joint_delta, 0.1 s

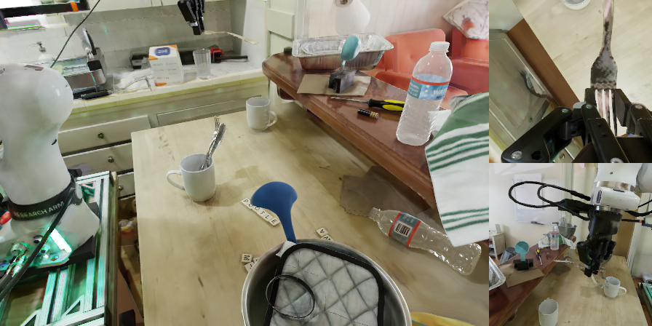R joints 69 -12 -29 -120 -9 117 -102, 427 325 337, 11 5 -99, -56 -82 -11, 25. Camera 254 -590 496, 25 78 -57, 94 -33 -5

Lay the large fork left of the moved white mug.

R512622502516488588411475
